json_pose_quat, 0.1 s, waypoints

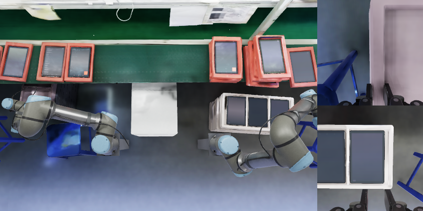R 211 -982 114, 9 0 -100, -6 -100 0, 26. L 285 1071 -172, 3 0 -100, 100 -6 3, 19. Camera 10 14 1652, 16 1 -99, 0 -100 -2
{"right": {"position": [0.211, -0.982, 0.114], "rotation": [0.001, -0.999, 0.032, -0.043], "gripper": 0.026}, "left": {"position": [0.285, 1.071, -0.172], "rotation": [0.011, 0.727, 0.687, 0.011], "gripper": 0.019}}

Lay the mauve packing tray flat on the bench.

{"right": {"position": [0.211, -0.981, 0.115], "gripper": 0.027}, "left": {"position": [0.261, 1.080, -0.172], "rotation": [0.010, 0.726, 0.687, 0.010], "gripper": 0.000}}
